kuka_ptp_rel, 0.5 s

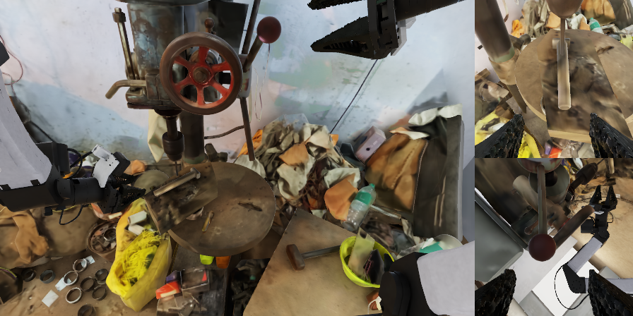R joints -13 74 82 -65 -56 77, 298 -163 549, 48 75 -46, -73 5 -69, 63. L joints 11 136 45 42 53 45, 397 178 146, 54 -71 -45, -81 -59 -2, 57. Camera -80 -4 623, 77 -12 -63, -11 -99 6

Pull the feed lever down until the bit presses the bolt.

R: PTP_REL {A1 0.12, A2 -0.20, A3 -0.34, A4 0.55, A5 -0.06, A6 0.28}
R: GRIP(64.2)
L: PTP_REL {A1 4.15, A2 -2.20, A3 -1.10, A4 -2.38, A5 0.44, A6 2.98}
L: GRIP(58.1)
